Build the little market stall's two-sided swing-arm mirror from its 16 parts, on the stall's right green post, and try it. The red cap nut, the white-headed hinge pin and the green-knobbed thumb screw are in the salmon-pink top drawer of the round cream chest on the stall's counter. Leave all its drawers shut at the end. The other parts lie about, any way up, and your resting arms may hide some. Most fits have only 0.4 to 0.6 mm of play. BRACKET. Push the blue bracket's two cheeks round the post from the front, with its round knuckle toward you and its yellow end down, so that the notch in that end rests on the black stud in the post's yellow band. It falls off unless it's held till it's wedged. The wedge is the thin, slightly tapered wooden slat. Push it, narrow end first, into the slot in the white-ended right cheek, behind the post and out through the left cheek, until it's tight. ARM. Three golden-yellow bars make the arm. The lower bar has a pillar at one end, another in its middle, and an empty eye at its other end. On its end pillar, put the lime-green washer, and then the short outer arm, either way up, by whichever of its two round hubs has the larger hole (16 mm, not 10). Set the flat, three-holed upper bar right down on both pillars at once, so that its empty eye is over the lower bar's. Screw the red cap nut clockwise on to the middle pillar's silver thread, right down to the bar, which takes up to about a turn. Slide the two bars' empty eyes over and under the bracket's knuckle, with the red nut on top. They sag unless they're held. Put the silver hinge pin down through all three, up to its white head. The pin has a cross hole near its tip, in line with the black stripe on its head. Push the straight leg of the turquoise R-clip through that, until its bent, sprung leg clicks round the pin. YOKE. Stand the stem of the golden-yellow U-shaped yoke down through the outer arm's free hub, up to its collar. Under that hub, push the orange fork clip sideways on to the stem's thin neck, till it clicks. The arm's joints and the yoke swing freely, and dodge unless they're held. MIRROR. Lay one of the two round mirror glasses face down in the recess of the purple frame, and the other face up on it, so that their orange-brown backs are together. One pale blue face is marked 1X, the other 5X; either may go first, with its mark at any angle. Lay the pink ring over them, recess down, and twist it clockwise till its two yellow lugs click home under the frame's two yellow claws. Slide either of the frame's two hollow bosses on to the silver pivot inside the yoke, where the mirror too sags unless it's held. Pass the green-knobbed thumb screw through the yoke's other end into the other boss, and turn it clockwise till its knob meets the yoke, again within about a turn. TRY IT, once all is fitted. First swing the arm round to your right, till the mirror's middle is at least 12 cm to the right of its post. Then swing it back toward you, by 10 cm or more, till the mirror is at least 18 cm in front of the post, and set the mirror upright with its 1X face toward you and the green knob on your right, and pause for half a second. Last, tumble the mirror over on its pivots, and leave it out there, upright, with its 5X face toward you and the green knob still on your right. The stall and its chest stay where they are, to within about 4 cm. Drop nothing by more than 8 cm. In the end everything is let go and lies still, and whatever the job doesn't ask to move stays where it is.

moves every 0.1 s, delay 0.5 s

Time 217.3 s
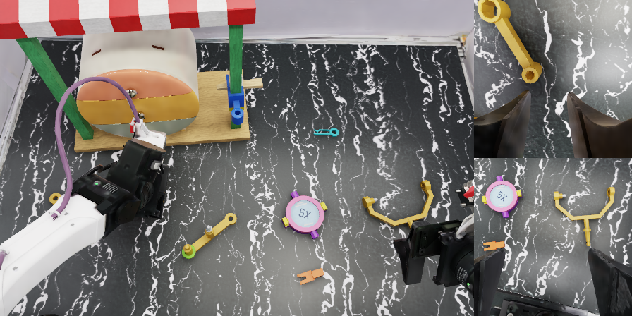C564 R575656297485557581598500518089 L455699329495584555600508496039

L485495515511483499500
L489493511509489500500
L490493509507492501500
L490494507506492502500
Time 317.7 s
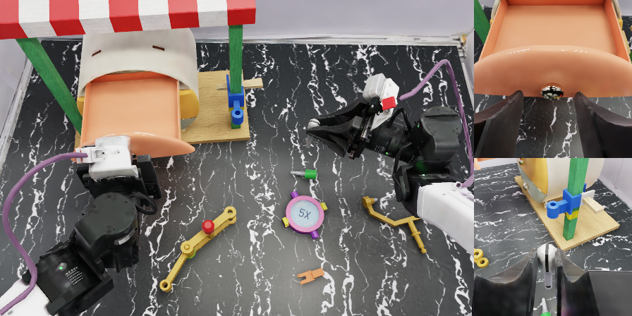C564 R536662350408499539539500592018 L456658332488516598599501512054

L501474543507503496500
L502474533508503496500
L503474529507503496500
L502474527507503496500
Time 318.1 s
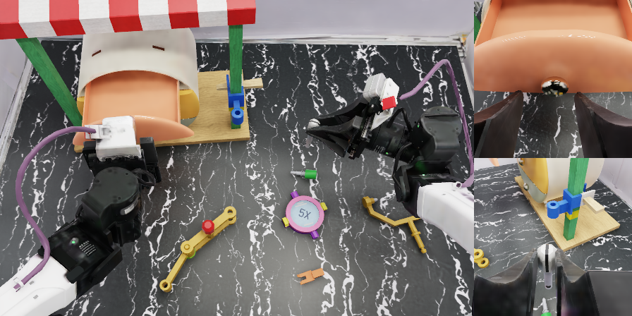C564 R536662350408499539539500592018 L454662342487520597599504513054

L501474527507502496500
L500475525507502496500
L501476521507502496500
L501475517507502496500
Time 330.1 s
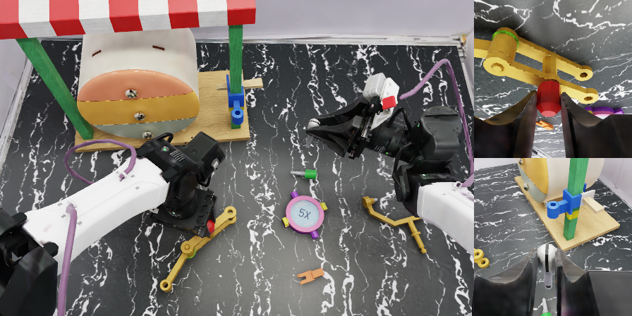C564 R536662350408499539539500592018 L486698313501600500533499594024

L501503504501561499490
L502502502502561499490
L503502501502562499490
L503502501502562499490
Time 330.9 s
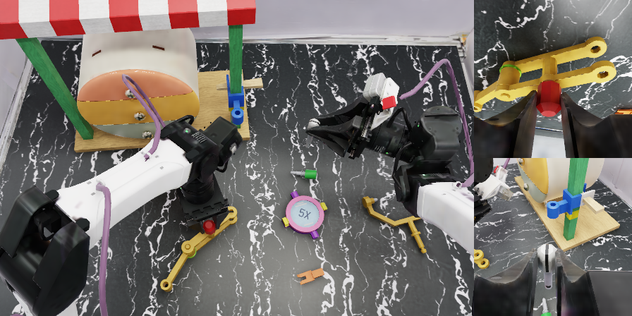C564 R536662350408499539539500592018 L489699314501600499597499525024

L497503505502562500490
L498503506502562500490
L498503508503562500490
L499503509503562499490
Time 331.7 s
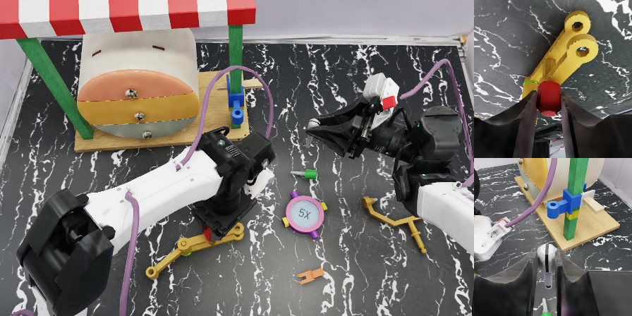C564 R536662350408499539539500592018 L491699309500600497564498423024

L499504507503563497490
L499504506503563497490
L500504506503563497490
L501504505503563497490
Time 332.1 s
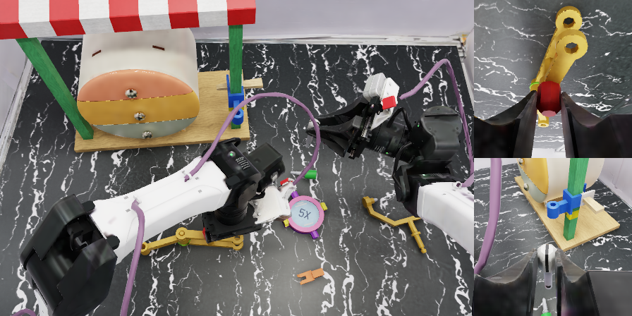C564 R536662350408499539539500592018 L491699308498600497514497401024

L502504504502563497490
L502504505502563497490
L501505505501563497490
L501504504501547497490
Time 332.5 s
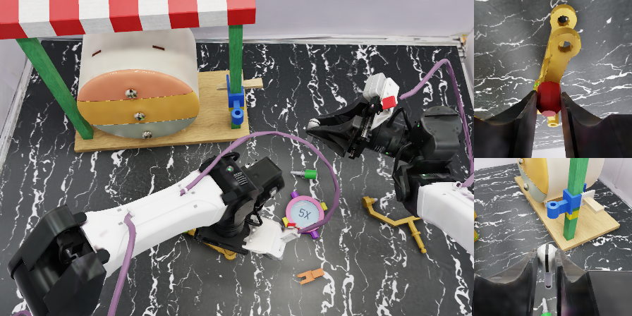C564 R536662350408499539539500592018 L488699308497600499460497409024

L501504503501531498490
L502504501500517498490
L500504500500510498490
L498504500500506498490
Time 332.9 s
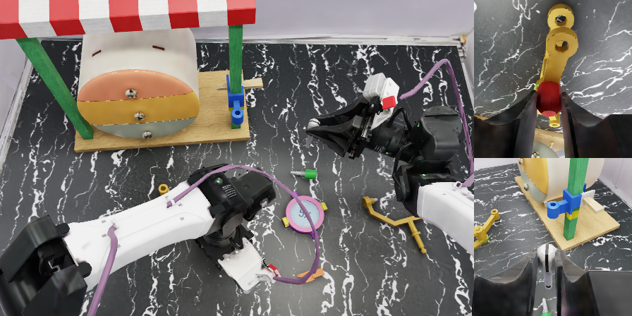C564 R536662350408499539539500592018 L488699308498600501417499444024

L498504500500504498490
L498504499500502498490
L498504499
L497504499
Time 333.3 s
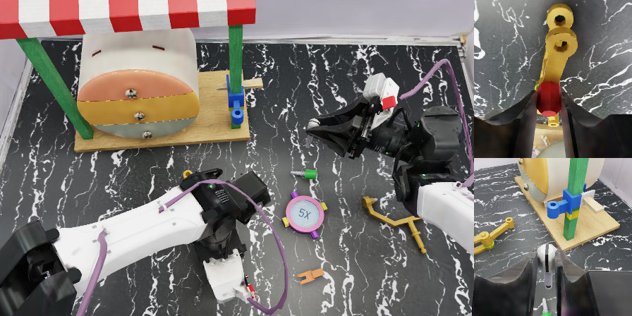C564 R536662350408499539539500592018 L488699309498600502406499465024

L498504499
L498504499
L498504499
L498504499
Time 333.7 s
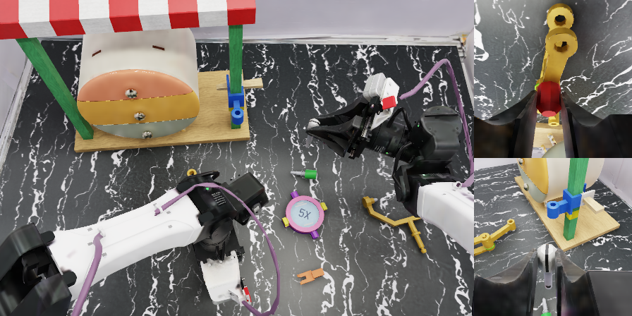C564 R536662350408499539539500592018 L489699309501600503405502469024

L499498500
L500492500500500501490
L500489500
L500485500
L502485499500489501490
L504485499500478500490
L507485502501467499490
L508487505502460499490
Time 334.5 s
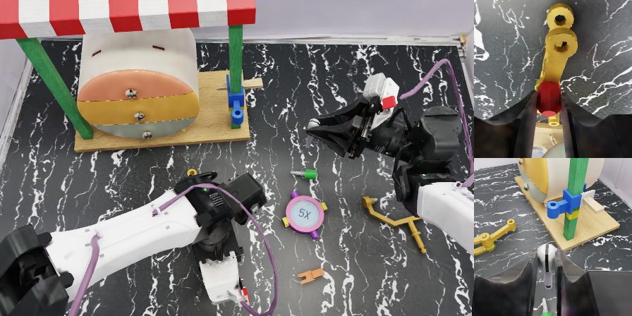C564 R536662350408499539539500592018 L488699309501600503405502469024

L507488506502456499490
L506488506502454499490
L505488505502453499490
L505487505502453499490
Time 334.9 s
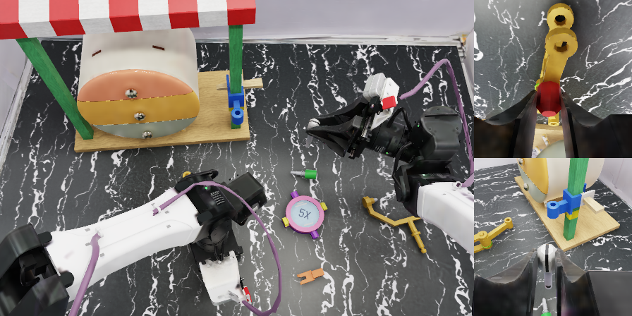C564 R536662350408499539539500592018 L487698308499600501409499459024

L505488504502453499490
L504488504502453499490
L503488505502452500490
L502488506502452500490
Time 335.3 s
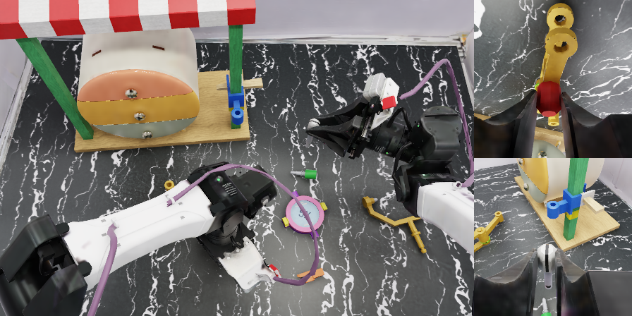C564 R536662350408499539539500592018 L489698309498600500430499428024

L502488506502452500490
L501488506502452500490
L500488505501452500490
L501489505501452500490
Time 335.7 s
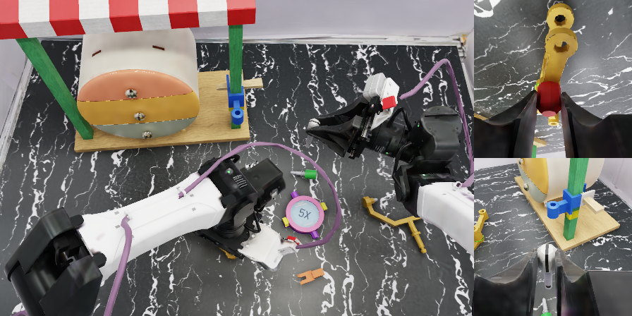C564 R536662350408499539539500592018 L490698309498600500458499409024

L501489505501452500490
L502489505501452500490
L502489504501453500490
L503489504501453500490
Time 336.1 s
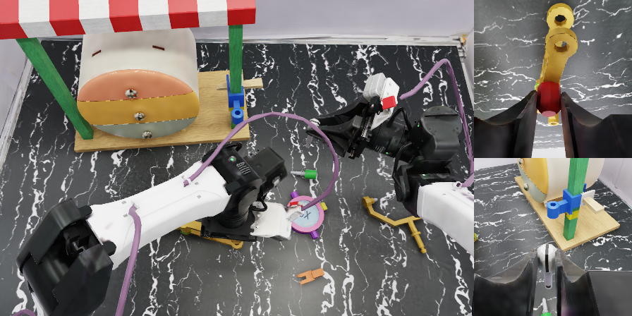C564 R536662350408499539539500592018 L491698310498600499502499400024

L503490504501456500490
L503491504501459500490
L504494504501470500490
L505496504501480499490
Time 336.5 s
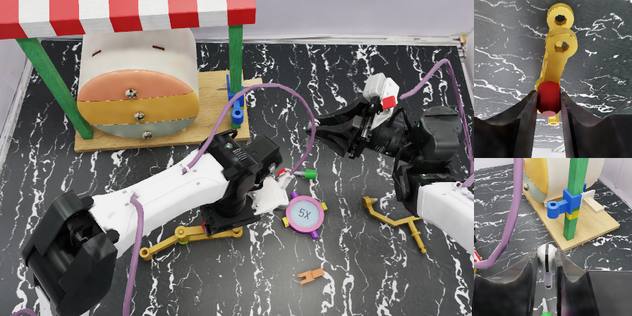C564 R536662350408499539539500592018 L490698312498600498542499409024

L505498503501488499490
L505499503501492499490
L504500504501493499490
L503501503501494500490
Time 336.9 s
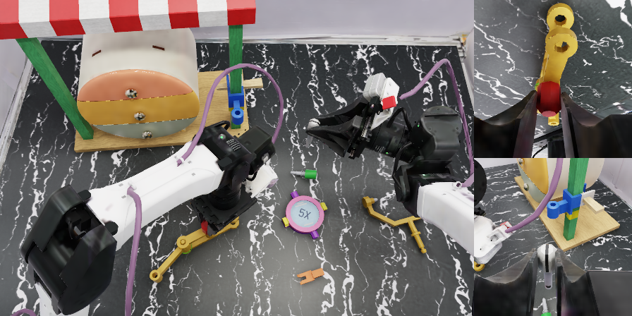C564 R536662350408499539539500592018 L490698312499600497570499429024

L502501502501495500490
L501501502501495501490
L501501502501495501490
L501501502501495501490
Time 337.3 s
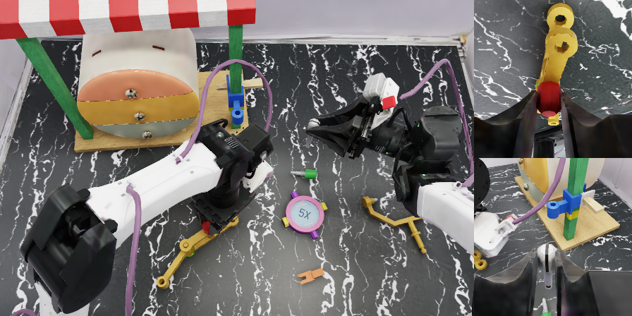C564 R536662350408499539539500592018 L491698313500600498574499433024

L501501502501495501490
L501501502501495501490
L501501502500496501490
L501500501500497500490
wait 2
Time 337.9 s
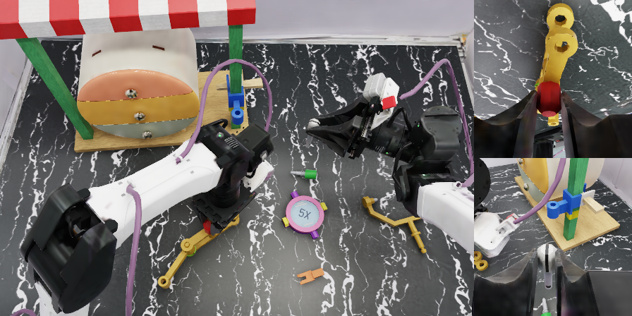C564 R536662350408499539539500592018 L491699313500600498575499433024

hold
hold
L502500501
hold
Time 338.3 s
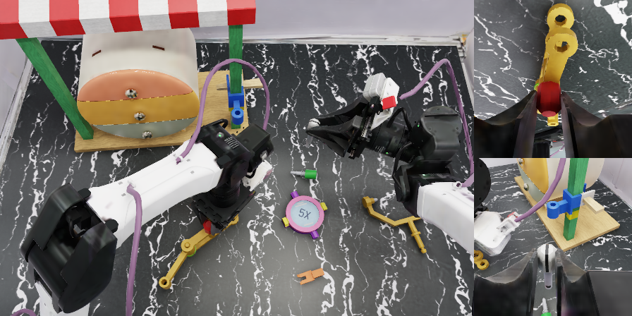C564 R536662350408499539539500592018 L491699313499600499577500436024

hold
hold
hold
hold
L501499500500500500515
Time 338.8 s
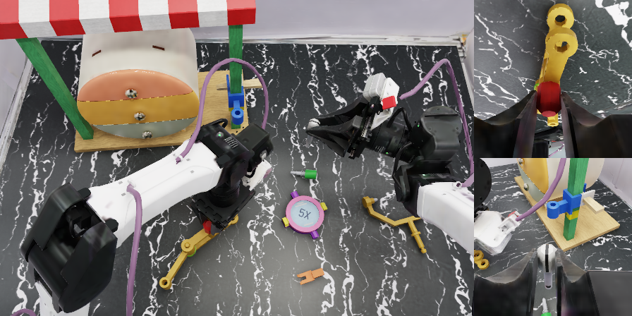C564 R536662350408499539539500592018 L491699313499600498577500436025

L500498500500500500515
L500498500500500500514
L499496501
L499491502
L498487502
L498481502
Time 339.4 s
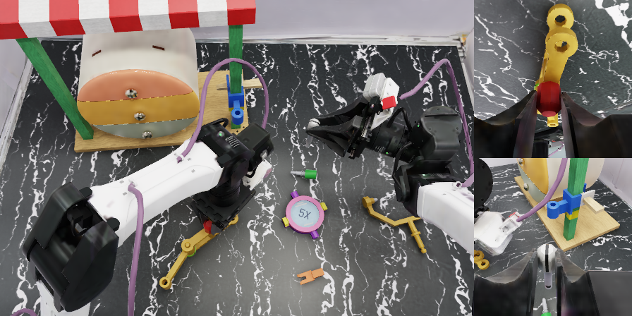C564 R536662350408499539539500592018 L491699313499600497577499437037

L497477501
L496474500
L495472499
L493475496504502498500
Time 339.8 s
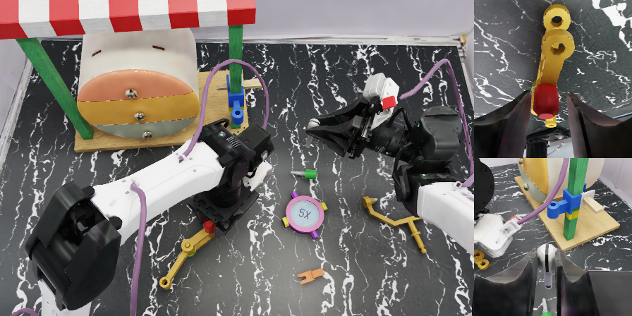C564 R536662350408499539539500592018 L491699313499600497577498437038

L491478493508503495500
L489483491513504490500
L488487491517506486500
L491491496520507483500
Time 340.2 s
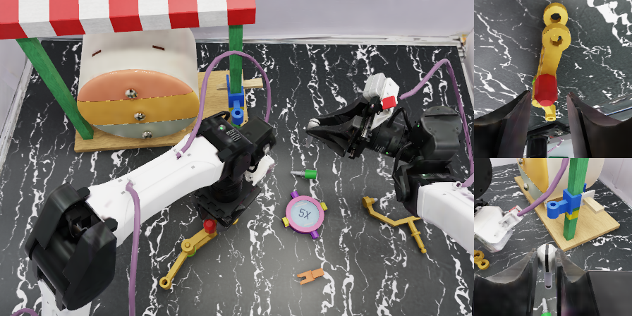C564 R536662350408499539539500592018 L492694314500600497577498437038

L496495501522507482500
L499498504523507481500
L499499506523507481500
L500497506524508480500
